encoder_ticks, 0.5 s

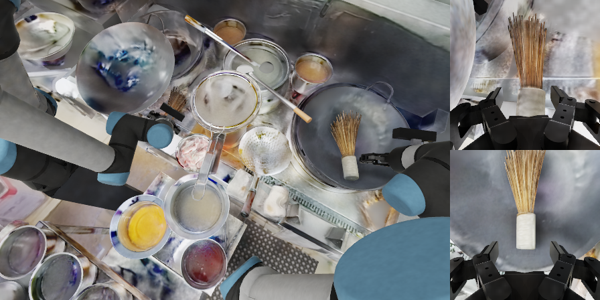R joints -205 -74 117 -145 -78 -46, 577 -511 279, 27 11 -96, 38 -92 0, 69. L joints -245 -60 134 -145 -52 -72, 405 258 129, 45 51 -74, 13 -85 -51, 64. Camera 140 -200 929, 32 19 -93, 51 -86 0
-285,1210,3384,395,1166,1524,69,-739,1369,3577,403,1457,1232,64

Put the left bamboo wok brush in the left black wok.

-285,1210,3384,395,1166,1524,69,-701,1440,3565,311,1475,1276,64
